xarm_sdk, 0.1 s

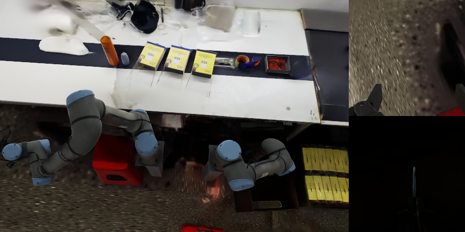R 96 -514 -709, 20 56 -81, 97 -22 8, 6. L -99 943 111, 9 46 -88, 95 -31 -7, 88. Camera -328 45 1475, 37 3 -93, 8 -100 0
right.set_servo_cartesian([96.0, -513.7, -709.2, 174.2, -35.9, 80.5])
right.set_gripper_position(56)
left.set_servo_cartesian([-98.8, 942.9, 111.1, -175.7, -27.9, 69.7])
left.set_gripper_position(850)

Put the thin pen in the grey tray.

right.set_servo_cartesian([96.5, -513.7, -706.0, 174.2, -35.9, 80.6])
right.set_gripper_position(0)
left.set_servo_cartesian([-99.0, 943.0, 111.2, -175.7, -27.9, 69.7])
